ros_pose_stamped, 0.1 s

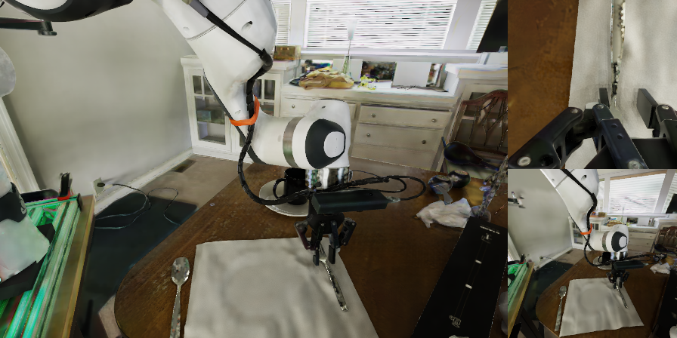R 608 -185 28, -9 -26 -96, -97 25 2, 35. Camera 288 -525 473, 35 82 -45, 92 -39 0
pose: {position: {x: 0.6081, y: -0.1853, z: 0.0276}, orientation: {x: 0.606, y: -0.783, z: 0.078, w: 0.115}}
gripper: {position: 0.0348}

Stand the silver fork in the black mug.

pose: {position: {x: 0.6149, y: -0.1869, z: 0.0169}, orientation: {x: 0.595, y: -0.791, z: 0.086, w: 0.117}}
gripper: {position: 0.0347}
